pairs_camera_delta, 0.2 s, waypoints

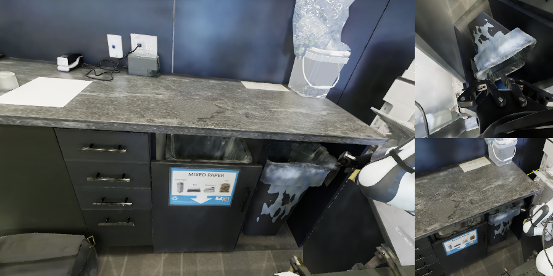R 527 113 782, -8 21 97, -81 -58 6, 39. Camera 344, 12 -84 -54

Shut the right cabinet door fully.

position x=+42 y=+13 z=-55 rotation rx=-8.6 ry=+1.2 rz=-3.5 grip=-9
